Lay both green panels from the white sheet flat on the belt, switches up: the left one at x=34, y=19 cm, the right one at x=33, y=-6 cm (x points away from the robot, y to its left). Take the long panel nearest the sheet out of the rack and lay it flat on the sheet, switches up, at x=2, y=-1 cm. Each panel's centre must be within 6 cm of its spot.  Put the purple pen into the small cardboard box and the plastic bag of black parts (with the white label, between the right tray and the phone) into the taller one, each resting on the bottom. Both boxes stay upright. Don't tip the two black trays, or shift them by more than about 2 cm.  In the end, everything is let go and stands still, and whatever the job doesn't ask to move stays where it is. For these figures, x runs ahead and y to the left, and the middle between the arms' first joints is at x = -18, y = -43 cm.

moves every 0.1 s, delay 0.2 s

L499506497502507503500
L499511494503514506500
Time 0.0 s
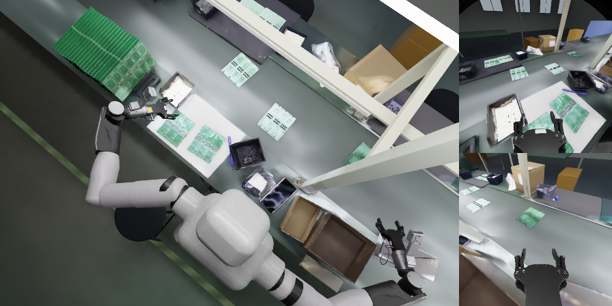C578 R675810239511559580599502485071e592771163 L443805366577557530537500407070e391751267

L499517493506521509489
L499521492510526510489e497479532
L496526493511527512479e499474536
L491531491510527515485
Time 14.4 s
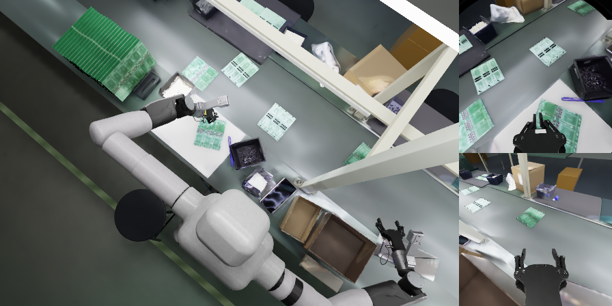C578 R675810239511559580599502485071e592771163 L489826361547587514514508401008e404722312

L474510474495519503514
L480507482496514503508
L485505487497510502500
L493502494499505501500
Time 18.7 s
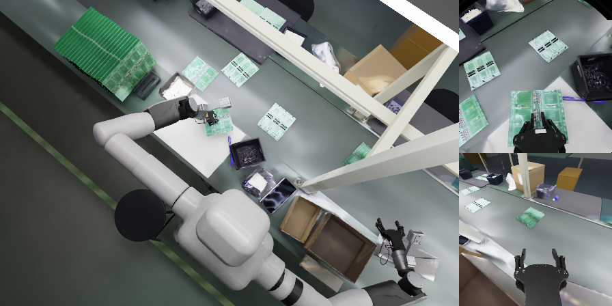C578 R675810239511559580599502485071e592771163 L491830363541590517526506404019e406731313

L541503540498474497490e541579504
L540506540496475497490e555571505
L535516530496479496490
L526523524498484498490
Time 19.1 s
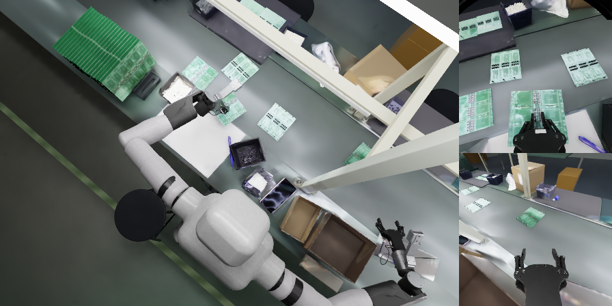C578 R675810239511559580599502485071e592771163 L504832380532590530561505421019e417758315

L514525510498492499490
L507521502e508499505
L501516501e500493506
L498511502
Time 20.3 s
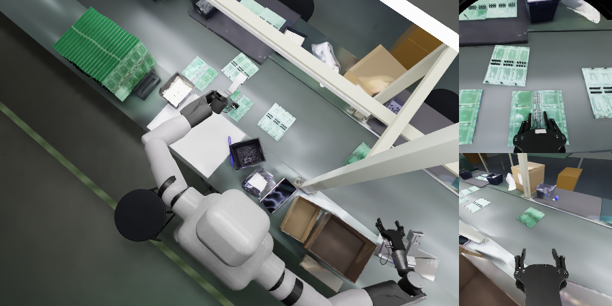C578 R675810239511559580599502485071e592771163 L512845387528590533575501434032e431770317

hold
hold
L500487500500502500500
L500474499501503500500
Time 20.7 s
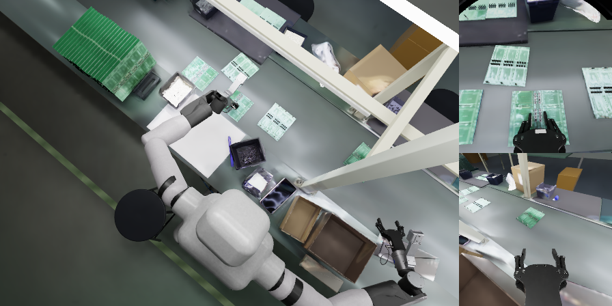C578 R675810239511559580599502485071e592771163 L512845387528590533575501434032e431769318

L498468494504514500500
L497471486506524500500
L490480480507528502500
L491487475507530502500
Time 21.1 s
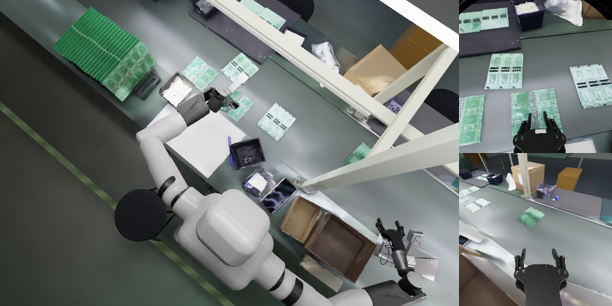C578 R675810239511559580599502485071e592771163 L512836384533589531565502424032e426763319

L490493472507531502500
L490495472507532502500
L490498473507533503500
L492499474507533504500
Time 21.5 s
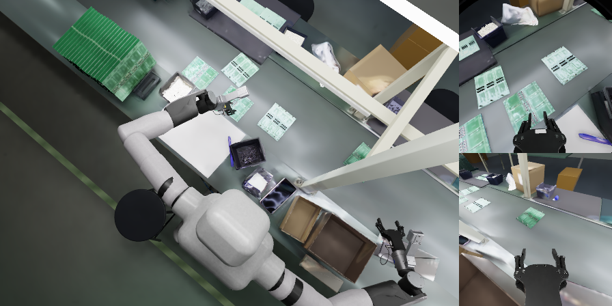C578 R675810239511559580599502485071e592771163 L510830374544587522524512404032e415749319

L493500474506533504500
L494500474505533503500
L494502476504533503495
L494502477504533504495
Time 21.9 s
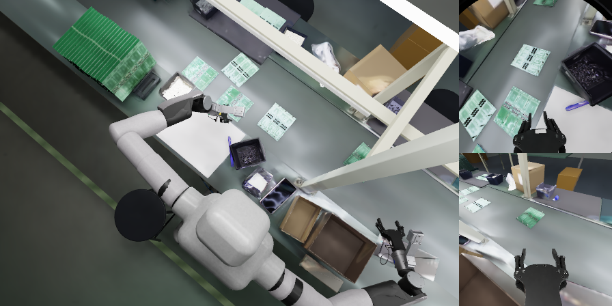C578 R675810239511559580599502485071e592771163 L507830362548588507474522406032e411742318

L496502478504532504500
L497501477503533503500
L497501477503533503500
L497501478503533503500e509514503
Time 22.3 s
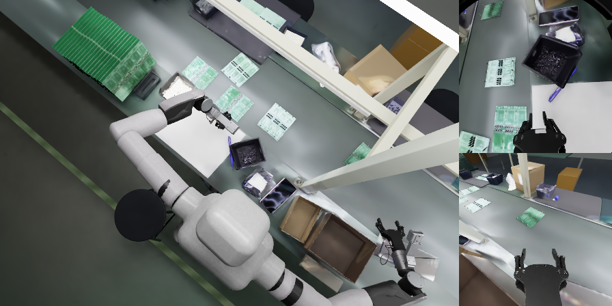C578 R675810239511559580599502485071e592771163 L503832352541590489430523432028e412742319

L498500479502531502500e509514503
L499499480502527501500
L499498485502520500500
L500498489501515500500
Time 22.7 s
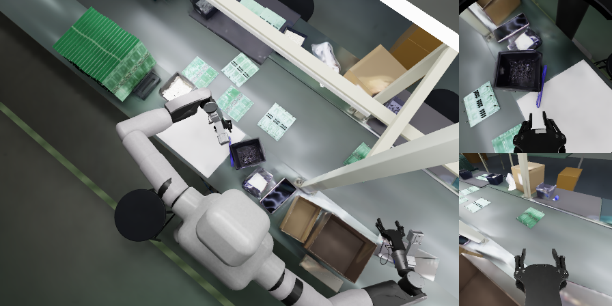C578 R675810239511559580599502485071e592771163 L501832343528593476406521473028e416746320

L500499495501508500500
L502499498
hold
hold
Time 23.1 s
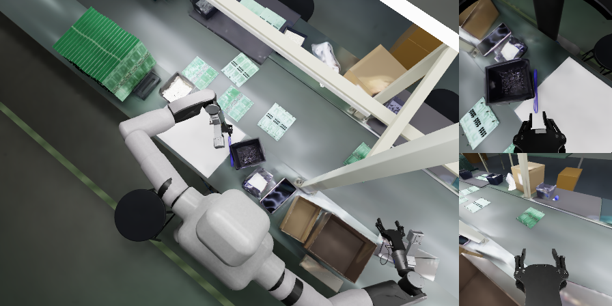C578 R675810239511559580599502485071e592771163 L501832339523593473403521490028e417748321

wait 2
L503511496503499501500
L507522493507499501500
L509525486506500501500
L508523486505500501500
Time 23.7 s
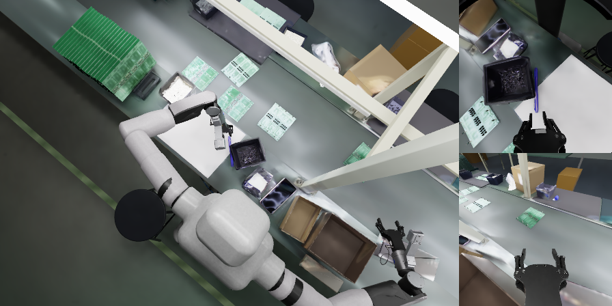C578 R675810239511559580599502485071e592771163 L502835339523595477403521490028e417748321

L507517489504500500500
L504511491
L502508496500500500488
L501507498500500500488
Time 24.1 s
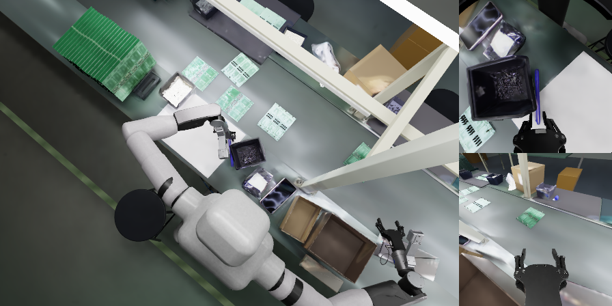C578 R675810239511559580599502485071e592771163 L504843336522596485403521491028e418751320

L501504499500500500477
L500502499500500500482
L500501499500500500490
L500501500500500500491
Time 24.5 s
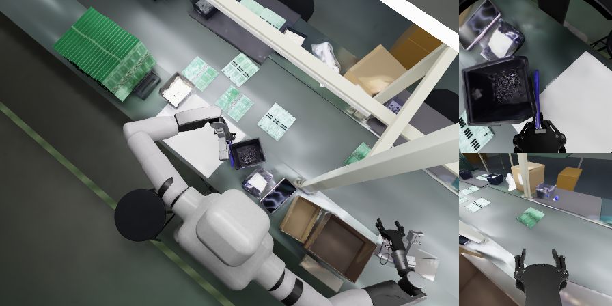C578 R675810239511559580599502485071e592771163 L505845335523596485403521491010e418752320

L500501500500500500491
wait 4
R487498504502495496500 L492492498
R474496507503489493500 L485484496
R456494510505483489500 L475467492499502499491
R447490512506479485500e480495472 L469455486498505497491
R441489511506478483500e480490469 L490451477496511493491
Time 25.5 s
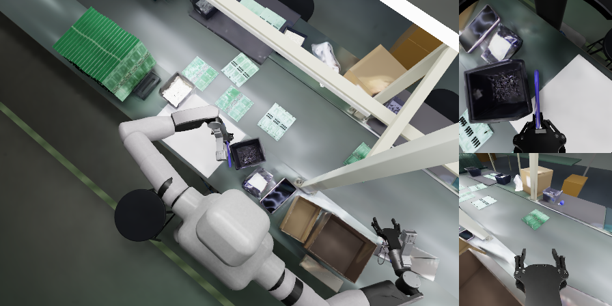C578 R668808242507555583600494496071e589772160 L501840333523596484403522492010e415747319

R440492507504478482500 L514453468494516490491
R439489508505478483493 L539462466493517489491
R440488509504478483493e485489479 L550472468494516490491
R441488509505478483491e491482478 L561480467494515488491
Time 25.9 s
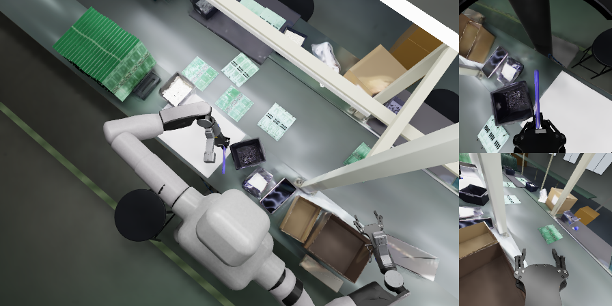C578 R645801247492547588591467525070e581770151 L500822322529591472405532506010e410738317

R439490508504477484494 L563485470494515488491
R439492509503476484492 L564488470493515489491e550544514
R441491511504475484494e503484491 L565490471493515489491
R442493513505474485492e511479493 L565492471493515488491
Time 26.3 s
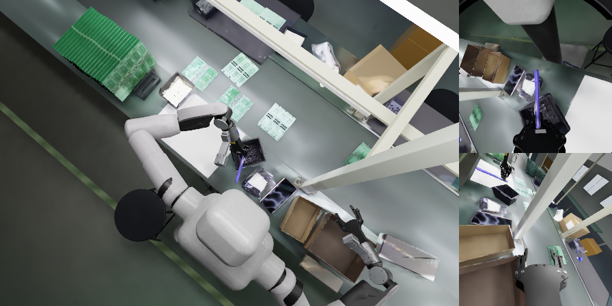C578 R621796252475545586567444549059e577766145 L524815309534583457414547523010e423752323

R440498512504473485494 L564493471493515488491
R441498513504473485492 L557493472494515490491
R443496516506472485494e526484509 L552491473494514490491e556504505
R446498518506472486492e532483515 L539490479495510492491e542494506
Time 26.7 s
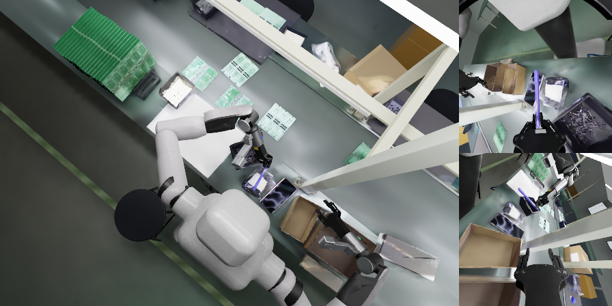C578 R597794257454547576531429563050e581762144 L549813297535573441430562534010e446765326

R446503517505472486494 L526493486498508495491
R449504520507473486500 L513496494500504498491
R451504523508474487500 L505497498
R455510526507479490500 Le500487508
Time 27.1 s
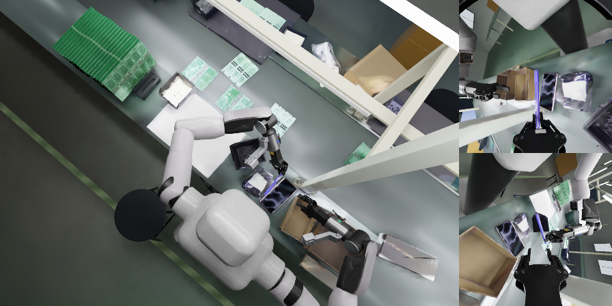C578 R574795263438553558490421561042e590760151 L563810289533565432441571539010e462766327

R457515528506485492500 Le500486509
R465516523504492497500e500522527 L499500503
R472513518502497500500e499513517
R485512510
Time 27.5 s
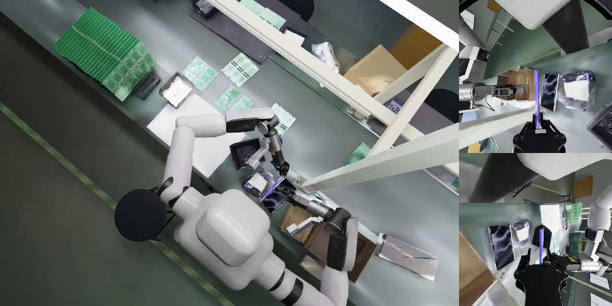C578 R556802272432558545464421549041e593771165 L564810289533566432441571540010e463763329

R489506507
R496503504500500500460 Le500490505
R498501502500500500460 Le500490505
R500500501500500500473e505495499 L499501502
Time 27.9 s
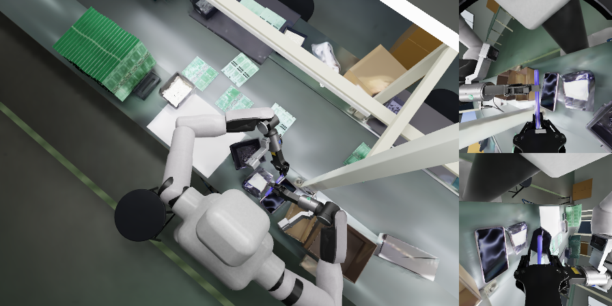C578 R550806276432558544463420548035e593774169 L564809288533565432442571540010e463763329

R500501500500500500489e505494499
R501500500500500500489
R501500500500500500489
R500500500
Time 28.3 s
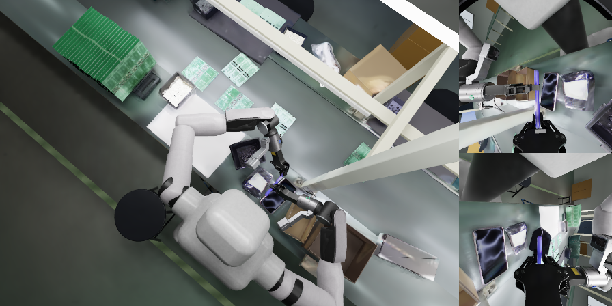C578 R550806277431558544463420548012e593774169 L564809289533566432442571540010e463761330

hold
hold
hold
hold
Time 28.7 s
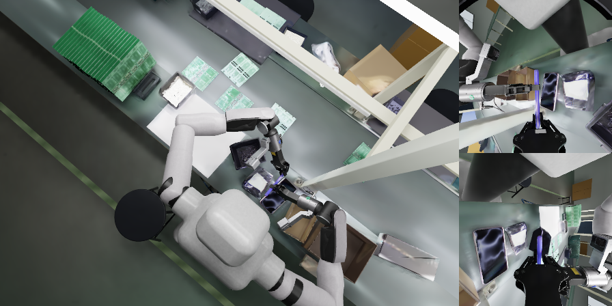C578 R550806277431558544463420548012e593774169 L564809289533566432442571540010e463761330

L500500501500500500525
L500500501500500500525
L495491509499500500519
L490482517
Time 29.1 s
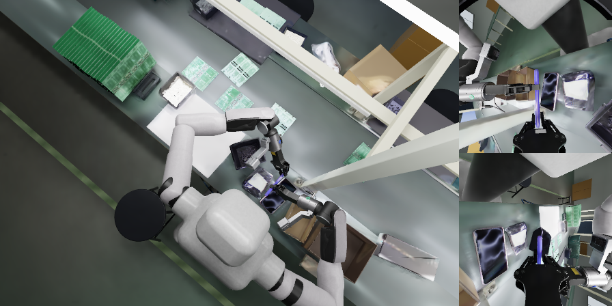C578 R550806277431558544464420548012e594773169 L564809289533566432441571540022e463760330

R507503491496499496490 L490481524
R513505481492498493490 L491482522
R520505469488494488490e524465495 L494490513
R525506460485491486490e527458499 L498497505e498488504
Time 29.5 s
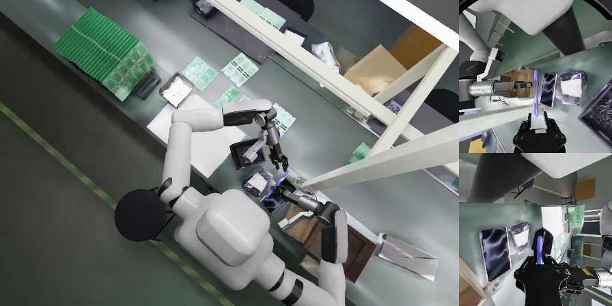C578 R552807274433562541461424551012e595771169 L561803295533565431442571539033e461756332

R532508458485492482490 Le500490504
R534510458486494481490
R533512460488500480490
R535515462491505479490e503458478
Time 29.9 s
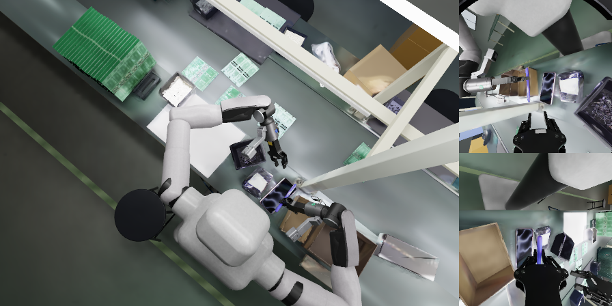C578 R562811258446582519441446560012e603757166 L560801297534565432441571539033e460752334

R530515464492506481490e501460479
R529513467492506483490
R519509476494504488490
R512507481495502492490
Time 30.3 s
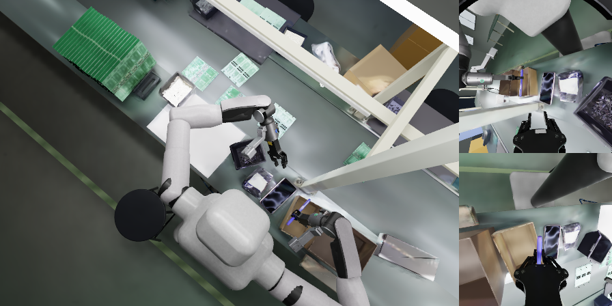C578 R577817243473596510434474570012e605743160 L560801298533565432441571539033e460752334

R505504489497500496490
R500502495 Le500495502
R499501498 Le500495502
hold
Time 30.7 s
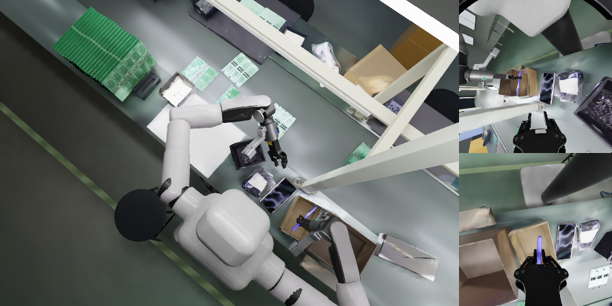C578 R582819238483598506433484573012e604739157 L560801297533565432442571539033e460752334

hold
hold
hold
hold
hold
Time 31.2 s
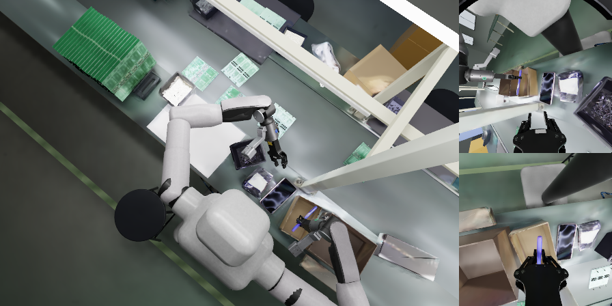C578 R582819237483598505433485573012e604739157 L560801297533565432442571539033e460751334

hold
R497511500500502501490
R495522500500504501490
R495536499500503501490
R496544499
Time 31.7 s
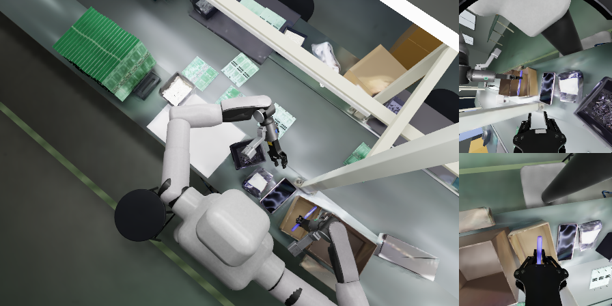C578 R581822237483598506434484574012e604740157 L560801297533565432442571539033e460751334

R495540497
R496532498
R498521500
R497514500
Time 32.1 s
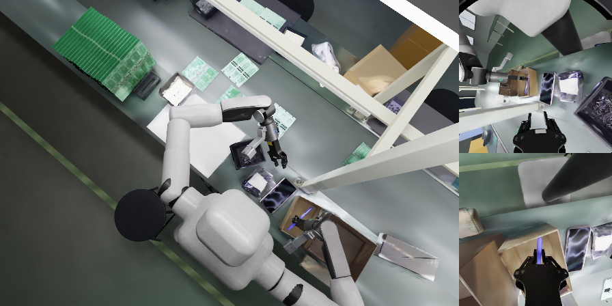C578 R581837237483598507435484575012e603747159 L560801297533565432442571539033e460751334

R498507501500500501516
R499502500500500501516
R500500501500501500513e503496502
hold
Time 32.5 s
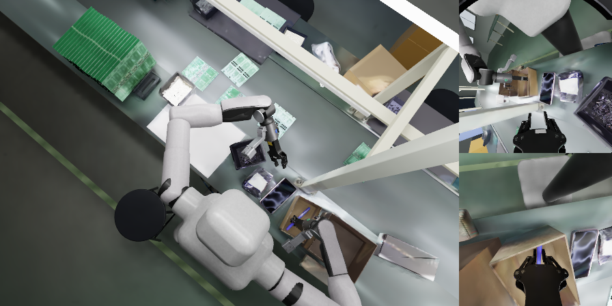C578 R580842237483598506436484575019e603750160 L560801297533565432442571539033e460751334

R502499502
R501499502
hold
hold
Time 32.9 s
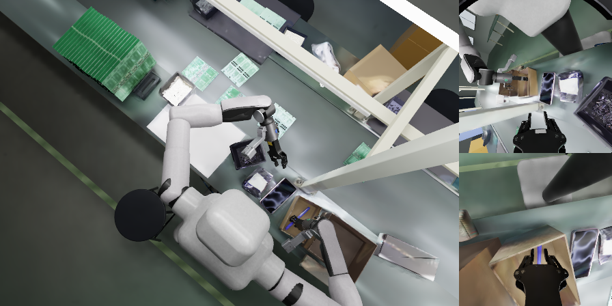C578 R580842237483598506436484575026e603749160 L560801297533565432442571539033e459751334

R500485500 L489501507501495499500
R500470501 L478502514502489498500
R504454502 L463503523503482496500
R504444502 L454502526503479495500
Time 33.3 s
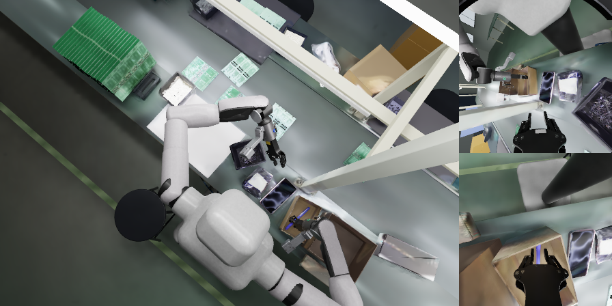C578 R579838237481598505436484576026e603747159 L557801300538566434441571537033e453750334

R506451503 L448503529502477495500
R506462503 L448503529502476494500e423474464
R504480502 L448503528502476494500e433463461
R504493502 L448504527502477494500
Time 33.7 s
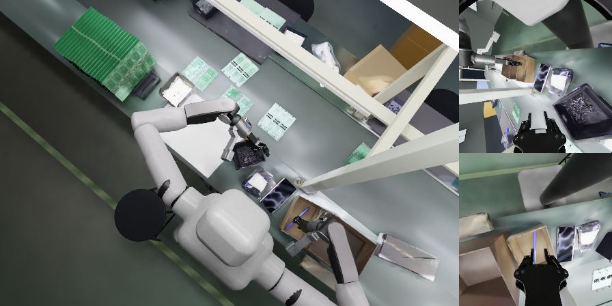C578 R579819237481598505437484576026e604738157 L540801311562563453438576521033e424744326

L448505527502477495500
L447506528501477495500
L446506528500477495500
L445507529500476495500
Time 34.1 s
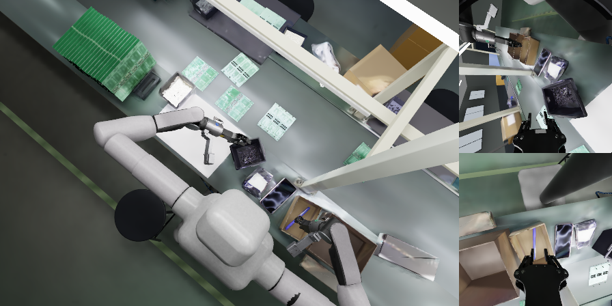C578 R580816237482598506436484575026e604736156 L521801324581555480444583503033e404725311

L445507530500476495500
L444507530499475495500e504470492
L443507532499474496500e506476496
L441511530498475497500
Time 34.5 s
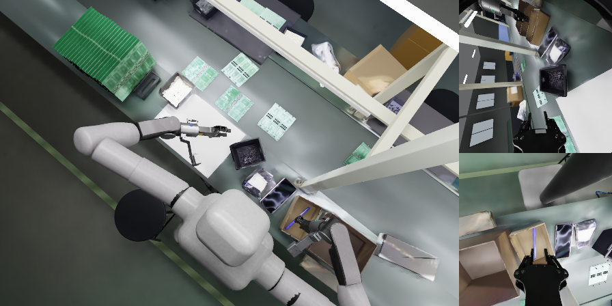C578 R580816237483598506436484575026e604736156 L500801337589545511456589486033e400709303

L442509531498475497500
L442509531499474498500
L443508531499474499500
L444509529499475499500
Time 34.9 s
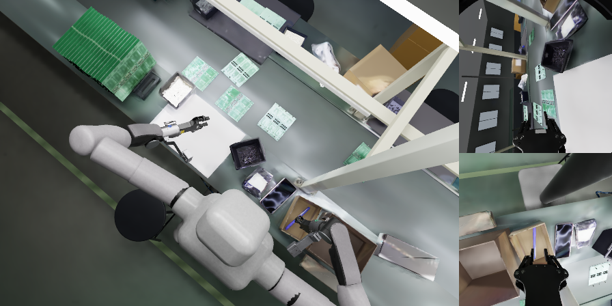C578 R580816237483598506436484575026e604736156 L477802351581539543471591471033e401703301

L444508530500475499500e504501507
L445509529500475500500e504503509
Re501495501 L446512526500475501500
Re501495501 L446511527500475500500
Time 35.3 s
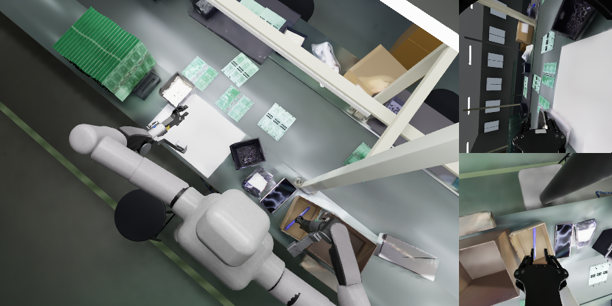C578 R580816237483598506436484575026e604736156 L453805365560537571487592462033e402703302

R501499502 L447510527501475500500
L447509528502475501500
R498501499 L449510527502475500500
L449509527503475500500
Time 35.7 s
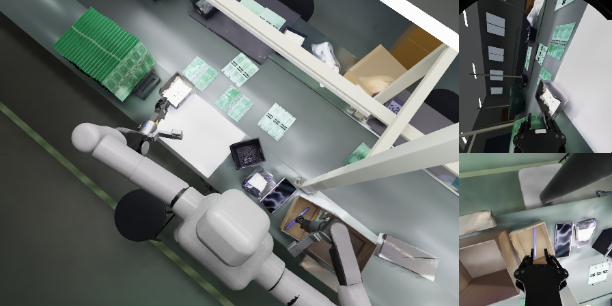C578 R581816237483598506436484575026e604735157 L429808377528537589502592461033e401707304

L449509527503475500500
L450509528503475499500e503520511
L455507527504478499500e504520512
L459507524504480499500
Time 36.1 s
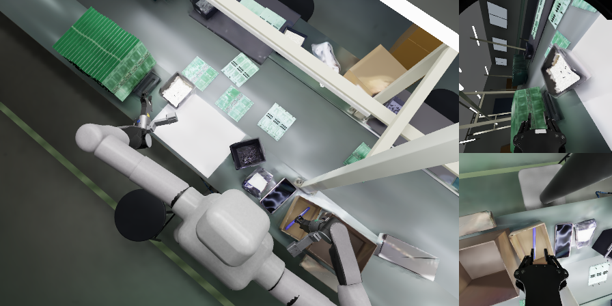C578 R580816237483598506436484575026e604735157 L406812388492533594516593468033e401714306

L468505518502485499500
L479503515502490498500
L490501508501495499500
L499502503
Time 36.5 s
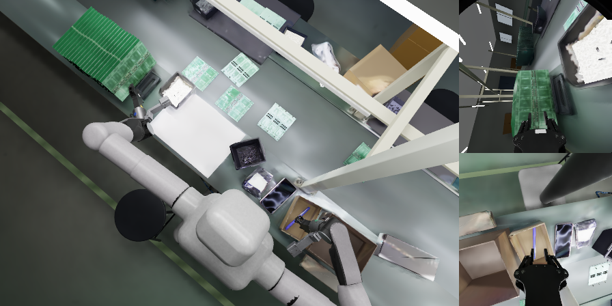C578 R580816237483598506436484575026e604735157 L390814396468530590525594478033e402720309

hold
hold
hold
hold
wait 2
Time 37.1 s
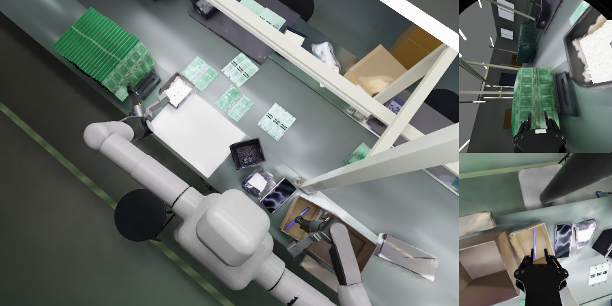C578 R580816237483598506436484575026e604735157 L388814398466529589526594479033e402722309

hold
L496503510
L493506520
L490507528
L489508531
L491506525
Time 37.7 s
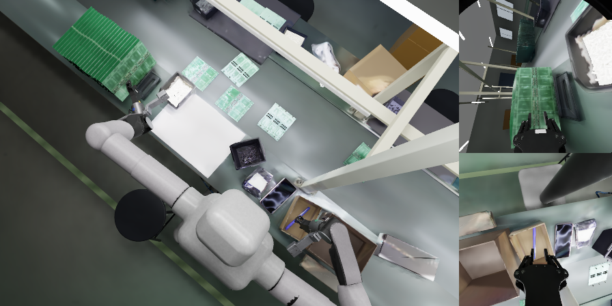C578 R580816237483598506436484575026e604735157 L386817403466530589526594478033e403724310

L494503518
L496503512
L497501509501501500500
L499501505501501500466
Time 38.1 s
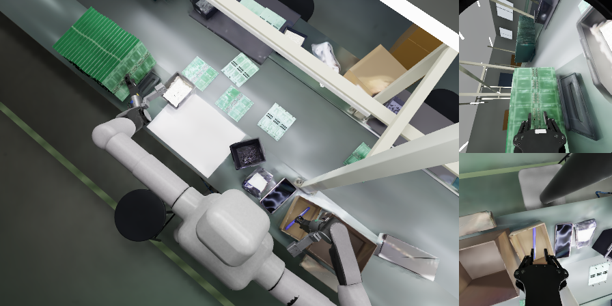C578 R580816237483598506436484575026e604735157 L383819412466530589526594478033e404730312

L498501502500500500466
L499501500500500500479
L500500500500500500482
L500500500500500500482
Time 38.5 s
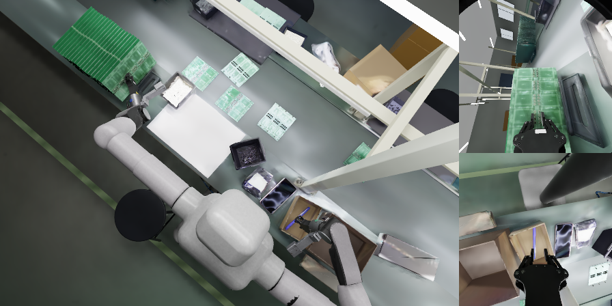C578 R580816237483598506436484575026e604735157 L382819414467529590525594479019e405732313

L500501500500500500482
L498494501
L496487502
L495481504
L494477505
L496470503498502497490
